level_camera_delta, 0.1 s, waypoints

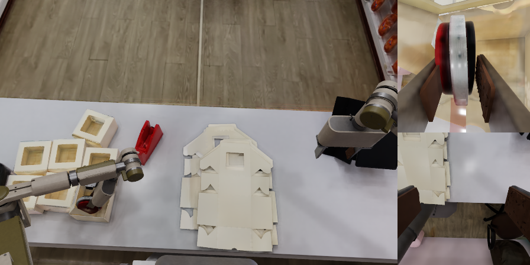R 405 853 386, -1 100 -2, 100 1 -2, 84. L -375 1175 334, -56 78 -29, 0 35 94, 29. Camera 1284, 1 88 47, 100 -2 0

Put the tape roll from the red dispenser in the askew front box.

R500500500 L493517498496500500489
